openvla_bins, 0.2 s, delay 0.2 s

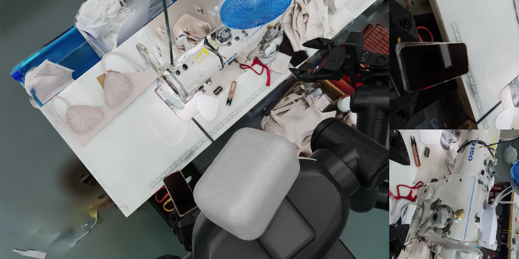R 325 -240 938, -70 -33 63, 51 -85 14, 92. L -26 262 995, -19 -48 86, 95 -31 5, 79. Camera 1075, 0 -17 -99

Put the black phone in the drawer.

128 128 128 128 128 128 255 124 125 154 117 128 109 168
